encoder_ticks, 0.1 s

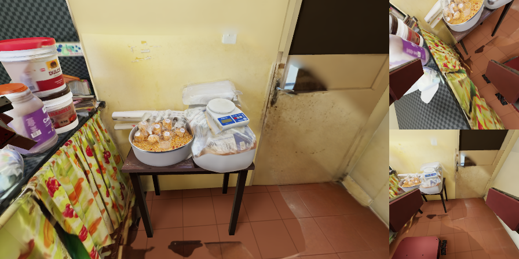R joints 143 19 -38 -134 128 100 59, 212 -492 519, 93 0 -37, 0 -100 -1, 92. L joints -30 43 -23 -122 -98 108 -38, 447 415 459, 56 0 -83, -51 -79 -35, 92. Torso joints 541. Base. Camera 88 -1 697, 84 0 -55, 0 -100 -1
3672,2267,1610,529,3501,3186,2716,92,1707,2539,1789,658,929,3278,1617,92,541,0,0,2048

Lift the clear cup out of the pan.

3672,2267,1610,529,3501,3186,2716,92,1707,2539,1789,658,929,3278,1617,92,541,1,0,2048
